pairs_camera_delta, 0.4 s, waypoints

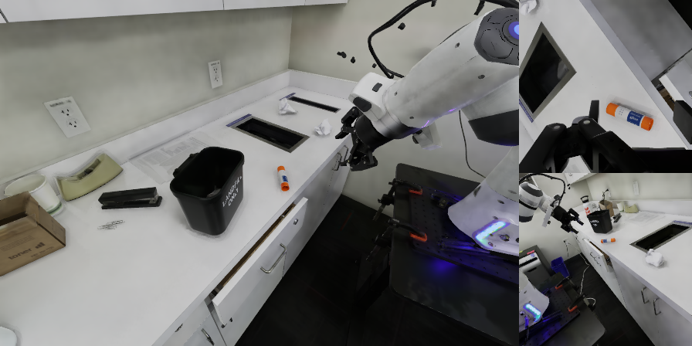R 216 -59 546, -15 25 96, 9 97 -24, 71. Camera 487, 0 -76 -65

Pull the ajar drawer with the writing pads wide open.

position x=-40 y=+80 z=+7 rotation rx=+10.4 ry=-7.5 rz=-10.0 grip=-15
